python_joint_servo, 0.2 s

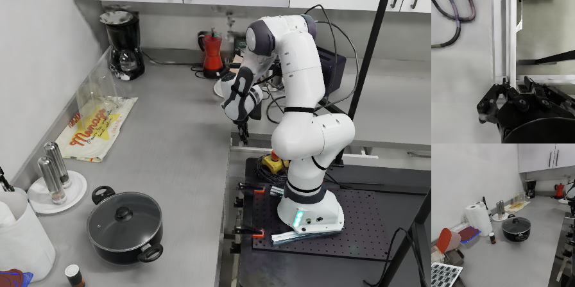R joints -64 35 -1 -126 -33 153 -32, 190 -468 14, -27 -3 -96, 2 100 -4, 49. Camera 202 880 1108, 7 -76 -64, -100 -10 0
arm.servo_j([-1.120, 0.609, -0.019, -2.195, -0.573, 2.678, -0.558])
arm.gripper.move(0.049)

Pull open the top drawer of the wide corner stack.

arm.servo_j([-1.171, 0.622, 0.044, -2.172, -0.510, 2.667, -0.628])
